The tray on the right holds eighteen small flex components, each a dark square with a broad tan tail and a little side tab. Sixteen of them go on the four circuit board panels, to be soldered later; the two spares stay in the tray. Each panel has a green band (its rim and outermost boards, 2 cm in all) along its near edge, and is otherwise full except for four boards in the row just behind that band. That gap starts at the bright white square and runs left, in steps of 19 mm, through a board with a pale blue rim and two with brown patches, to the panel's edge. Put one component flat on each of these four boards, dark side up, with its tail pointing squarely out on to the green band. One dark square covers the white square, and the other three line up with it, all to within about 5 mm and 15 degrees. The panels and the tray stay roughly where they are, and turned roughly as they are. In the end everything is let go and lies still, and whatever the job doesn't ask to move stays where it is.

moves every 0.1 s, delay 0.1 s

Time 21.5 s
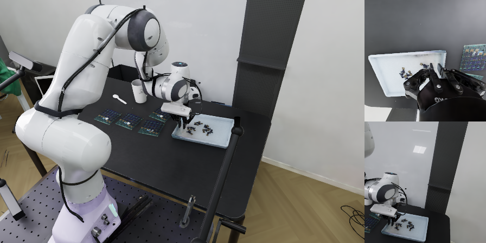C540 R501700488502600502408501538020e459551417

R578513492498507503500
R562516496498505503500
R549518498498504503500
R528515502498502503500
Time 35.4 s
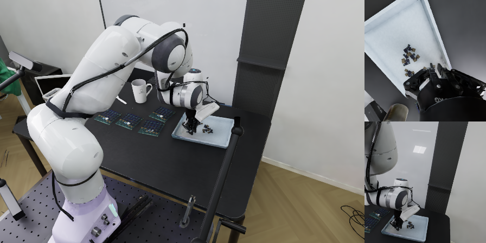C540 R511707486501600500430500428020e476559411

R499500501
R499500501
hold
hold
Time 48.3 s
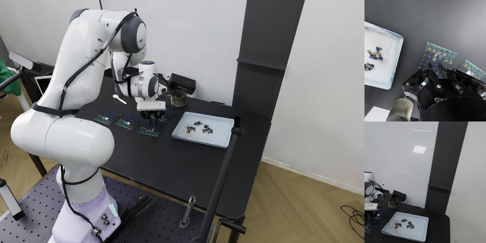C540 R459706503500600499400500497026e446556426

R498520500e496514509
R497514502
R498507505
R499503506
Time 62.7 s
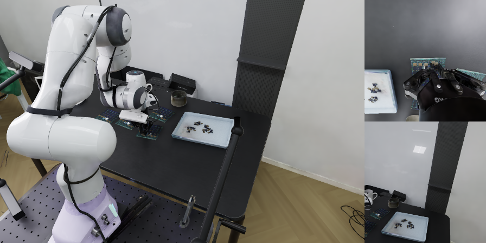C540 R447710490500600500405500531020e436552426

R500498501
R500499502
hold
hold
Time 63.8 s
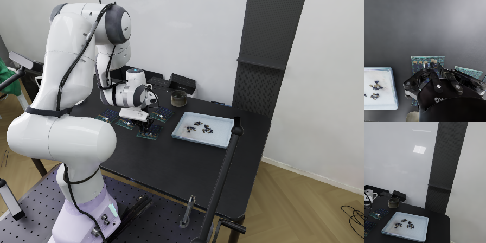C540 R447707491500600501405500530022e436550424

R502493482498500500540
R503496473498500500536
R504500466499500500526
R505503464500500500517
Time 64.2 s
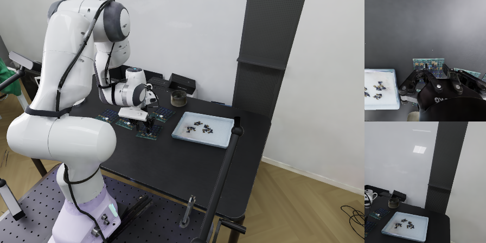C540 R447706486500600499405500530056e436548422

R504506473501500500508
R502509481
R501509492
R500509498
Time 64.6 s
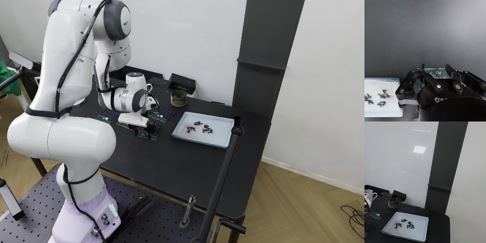C540 R448708478500600498405500530068e437546421

R500509502
R501510503
R501510504
R502511504
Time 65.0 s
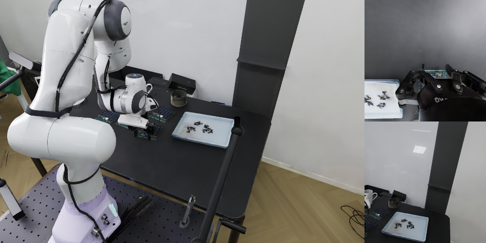C540 R448708477499600498405500530068e437546421

R502510504
R502509504
R502508505
R502508505
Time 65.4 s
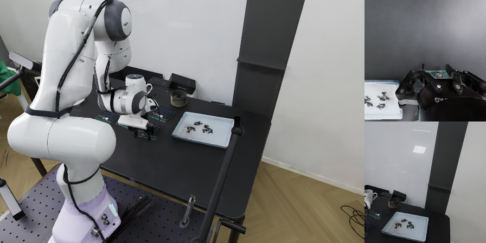C540 R448709477499600498405500530068e437547422

R501507504
R501506504
R500503504
R500501503
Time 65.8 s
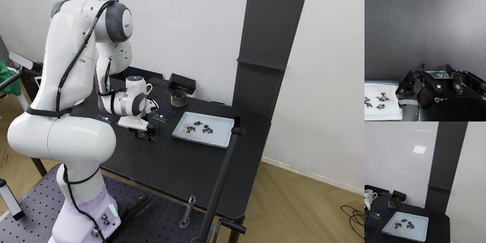C540 R448711477500600499405500530068e438548423

R500500502
hold
hold
hold
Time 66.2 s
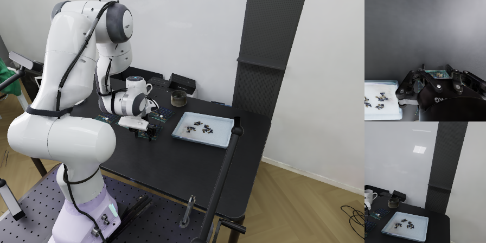C540 R448711478500600500405500530068e438549423

hold
R500502499e500501501
R500507499e501505504
R500510499e501507505
R500509500e501507505
R500506501
R500503502
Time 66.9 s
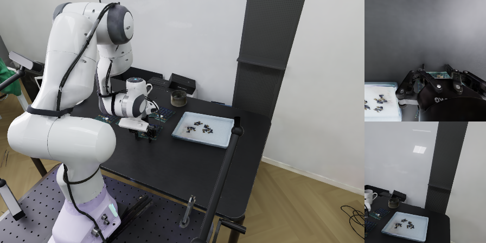C540 R448713477500600499405500530068e438550424

hold
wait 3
R501501503
R501501504
R502501506
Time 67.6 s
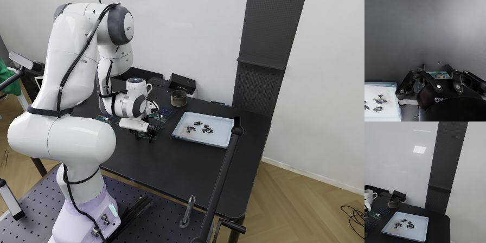C540 R448713478500600500405500530069e438550424

R502501507
R502501508
R502501508
R502501508
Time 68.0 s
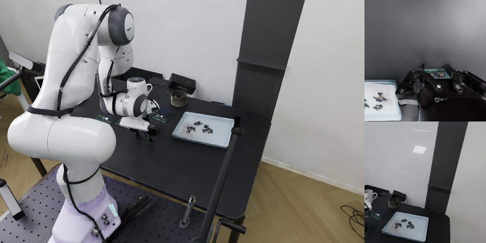C540 R449713481500600501405500530069e438551425

R502501508
R502502507
R502502506
R502503505
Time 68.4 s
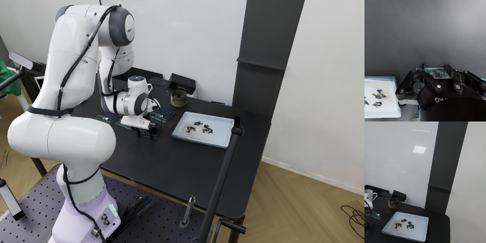C540 R450713484500600502405500530069e438552425

R502503504497500500500
R502503502497500500500
R501503500497500500500
R501503498497500500500
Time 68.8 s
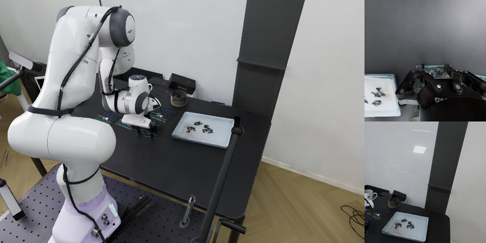C540 R450713486500600503405499531069e438552425

R501503497497500500500
R501503497497500500500
R501503497
R501503497
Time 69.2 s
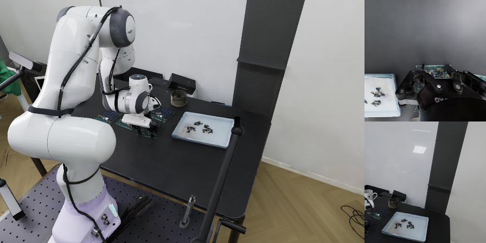C540 R450713486500600501405499531069e439553426

R501503497
R501502497
R501502497
R501502497
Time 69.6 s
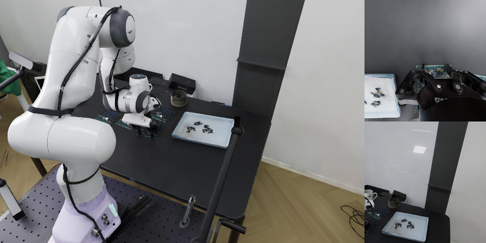C540 R450713486500600500405500531069e439553426

R501502497
R501502497
R501502497
R501502497
R500503498
R500504498
R500504499
R501504499
R501504501
R501504502
R502504504
R502504506
R502504508500501500500
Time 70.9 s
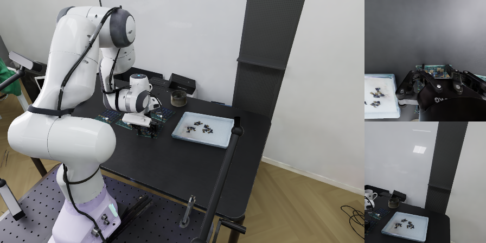C540 R450713486500600500405500531069e439553426

R503504510
R503504511
R503504511
R502504510
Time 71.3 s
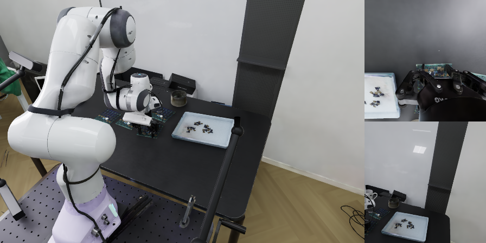C540 R451713487499600499405500531069e439553426

R501504508
R501504507
R500505506
R500504505
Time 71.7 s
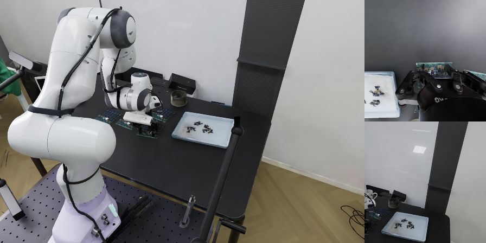C540 R451713488499600499405500531069e439554426

R500504505
R500504505
R500504505
R500504505
R500504505
R500504505
R500504505
R500504505
R500504505
R500504505
R500501505
R500498505
R500493505
R500488505
R500486503
R499484501
R498484493
R496484486
R495486479501499500500
R494487473
R494489477
R495491482503499499500
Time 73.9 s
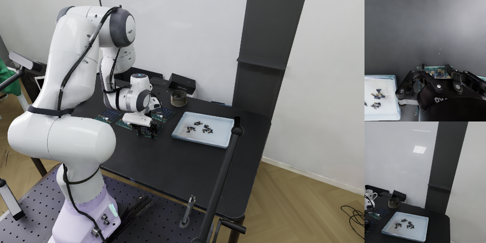C540 R450713484499600497405500531069e439552425

R496493488503499499500
R497493493504499499500
R497494495503499499500
R497496495
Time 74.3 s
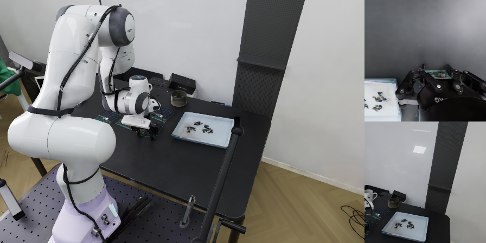C540 R450713481499600498405500531069e439552425

R497498495
R497499495
R497500495
R497501495
R497502495
R497503495
R497503495
R497503495
R497503495
R497503495
R497503495
R497503495
R497503495
R497503495
R497503495
R497503495
R497503495
R497503495
R497503495
R497503495
R497503496
R497503497
R498503498
R498504500
R499503502
R499504503
R500504505
R500504507
R500504508
R501504510
R501504510
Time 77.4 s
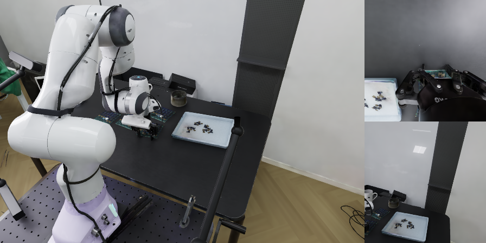C540 R450713482500600498405500530069e439552425

R501503510
R501503510
R501503508
R501503507
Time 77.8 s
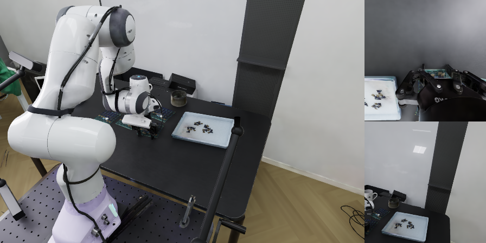C540 R450713484500600499405500530069e439552425

R501503505
R500503505
R500503504
R500503504
R500503504
R500503504
R500503504
R500503504
R500503504
R500503504
R500503504
R500503504
R500503504
R500503505
R500503505
R501503506
R501503507
R501503507
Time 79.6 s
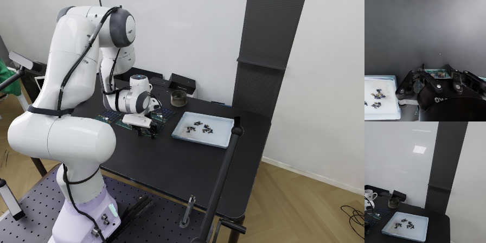C540 R451713485500600499405500530069e439553426

R501503507
R501504507
R501504506
R501504505
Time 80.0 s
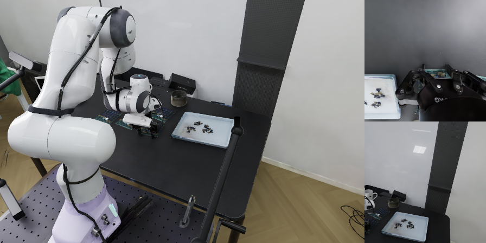C540 R451713485500600499405500530069e439553426

R501504505
R500504504
R500503503
R500503502
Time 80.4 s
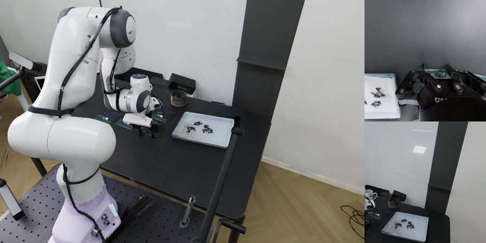C540 R451713486500600499405500530069e439553426

R500503502
R500503502
R500503502
R500503501
R500503501
R500503501
R500503501
R500503501
R500503501
R500498501
R500492501
R500481501
R500471501
R499468501500498500466
R499465501500497500466
R498468502501488500469
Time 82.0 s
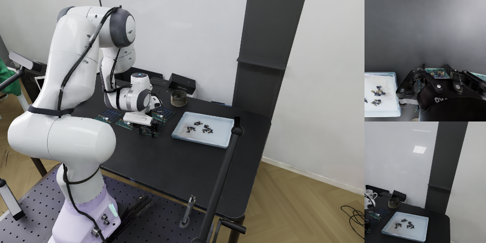C540 R451712487500600499405500530060e439552425

R497473502501480500480
R496477503501466500489
R495480505500456501500
R494481509500448501500
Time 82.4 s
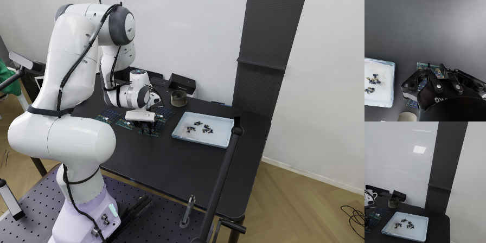C540 R451709488501600499400501507034e439551424

R495481512501444501500
R494482513501441501500
R494485514501440501500
R493487514501441502500
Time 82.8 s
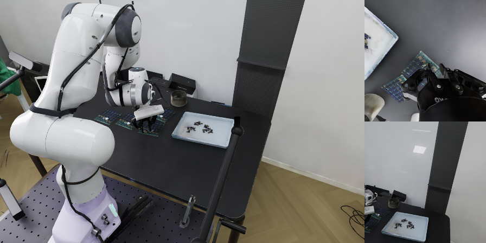C540 R450707491501600499413500451034e444551423

R493488515501443502500
R494489514501451501500
R495490512501459501500
R496492510501472501500
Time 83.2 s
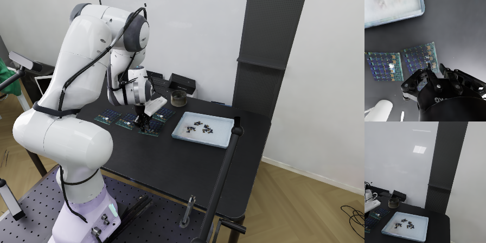C540 R449707494500600498452499413034e449553423

R496493508501482501500
R497492506502490501500
R497491505502494500500
R496491504502497500500
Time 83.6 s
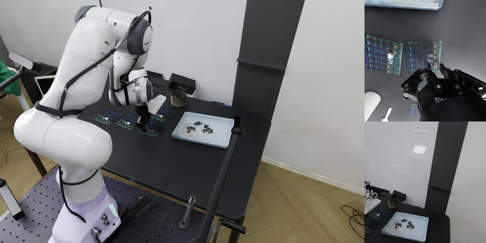C540 R448709495500600498469498405034e451555423

R496490504502498500500
R496490504
R497490505
R497489505
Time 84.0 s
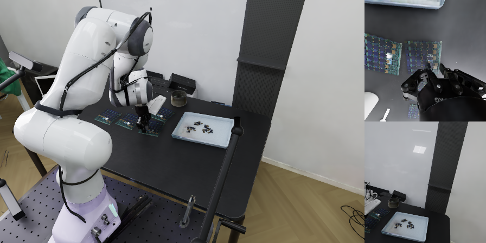C540 R448710495500600498470498405034e451555424

R497488505
R497487505
R497487505
R497487505
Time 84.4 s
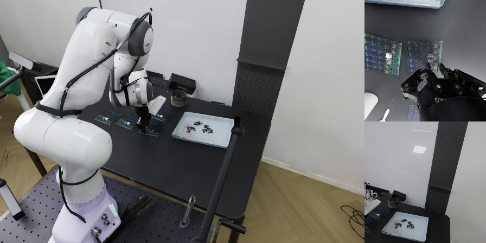C540 R448710495500600498470498405034e451555424

R497487504
R498488502
R500490500
R500494497
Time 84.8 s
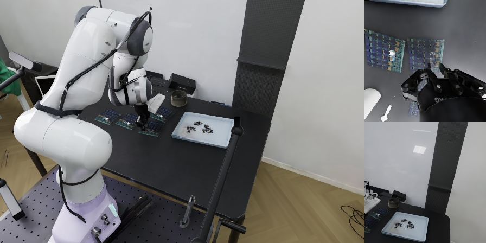C540 R447708497500600499471499404034e451555423

R500497495
R499500495
R499500497
hold
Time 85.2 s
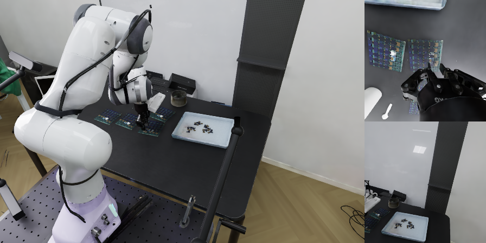C540 R448707496500600499471499404034e451553423

hold
hold
hold
hold
hold
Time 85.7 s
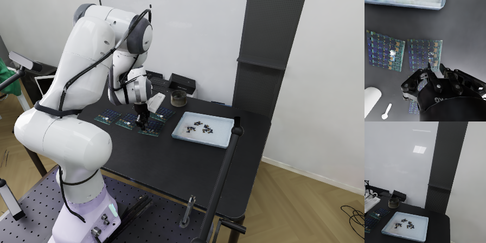C540 R447706496500600500471500404034e451553423

hold
R500506501e501505503
R500514501500501500500e501511507
R500519502e501515509
R500519502e501515509
R501516503
R503512505
R503509506
